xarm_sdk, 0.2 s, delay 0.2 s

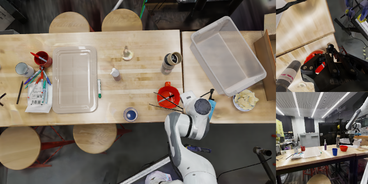R 283 -339 143, 2 1 -100, -61 80 0, 22. Camera 349 -83 1401, 12 -7 -99, -50 -86 0
arm.set_servo_cartesian([283.0, -339.4, 142.6, -179.9, 1.1, -142.7])
arm.set_gripper_position(211)

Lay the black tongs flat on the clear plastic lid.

arm.set_servo_cartesian([280.8, -346.3, 148.6, -180.2, -0.2, -143.5])
arm.set_gripper_position(0)
